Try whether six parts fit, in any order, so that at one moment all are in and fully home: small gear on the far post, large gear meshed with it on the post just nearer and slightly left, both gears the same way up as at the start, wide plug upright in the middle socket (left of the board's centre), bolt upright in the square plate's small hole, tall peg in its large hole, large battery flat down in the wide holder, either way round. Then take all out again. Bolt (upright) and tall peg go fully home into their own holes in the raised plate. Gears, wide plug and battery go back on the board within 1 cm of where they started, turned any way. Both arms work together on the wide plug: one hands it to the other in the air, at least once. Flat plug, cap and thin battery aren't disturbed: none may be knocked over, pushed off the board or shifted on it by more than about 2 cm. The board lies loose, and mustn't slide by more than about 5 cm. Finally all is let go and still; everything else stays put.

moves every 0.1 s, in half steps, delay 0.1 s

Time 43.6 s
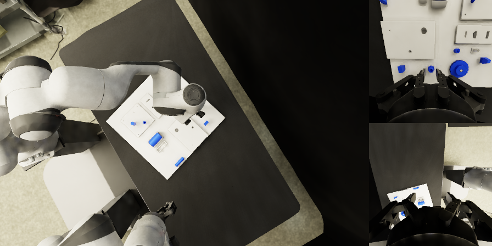C588 R474720184501600501415501447085e374635120 L505785278500600498427501569031e401664271

hold
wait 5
L498510499
L498518499
L500520500
L502512501
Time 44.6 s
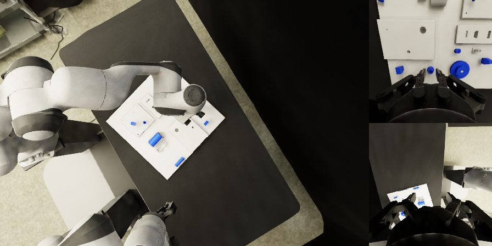C588 R474720184501600501415501447085e374635120 L505788278499600499427500569031e402665272

L502502501500500500469
L501498498500500500469
L500500500500500500472
L500500500500500500481
L500500500500500500485
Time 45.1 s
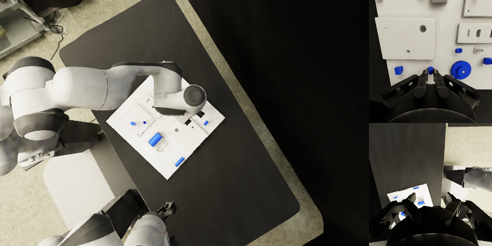C588 R474720184501600501415501447085e374635120 L505788278499600499427500569014e402666272

L500500500500500500485
L500484500500500500485
L499468502
L485450529496500495490
L472446553491500492490
L464470572489500491490
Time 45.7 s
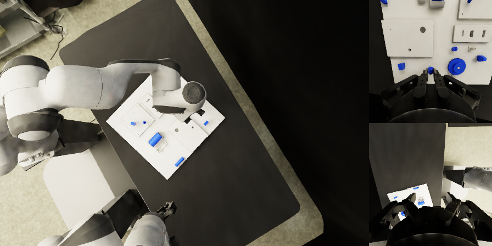C588 R474720184501600501415501447085e374635120 L504782281501600498427502568014e400662272

L471494558491502492490
L482504534492502494490
L485500526493500496490
L491494520
L492502512
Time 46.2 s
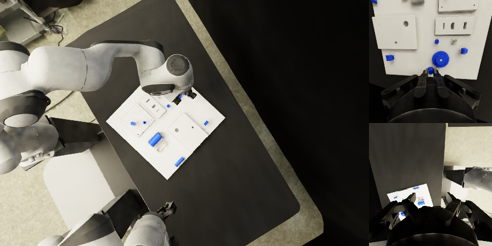C588 R474720184501600501415501447085e374635120 L498780295506599492427510568014e393659279

L496508507
L493510514498500496490
L493508517
L495506511
L497504505
